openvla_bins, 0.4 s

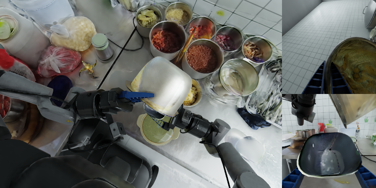R 67 55 673, -91 -42 4, 42 -88 21, 89. L 27 6 437, 94 -10 -33, 34 27 90, 10. Camera 839, 0 -23 -97

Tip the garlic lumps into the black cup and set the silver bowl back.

126 124 124 128 128 128 121 120 139 130 145 140 126 0
